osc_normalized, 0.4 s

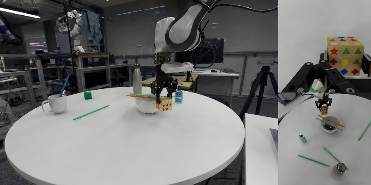R 480 35 103, 0 -2 -100, 51 86 -1, 55. Camera 199 598 299, 58 -77 -24, -80 -60 -2

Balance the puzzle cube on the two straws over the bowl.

[0.521, -0.253, 0.182, 0.001, -0.009, 0.745, 0.67]
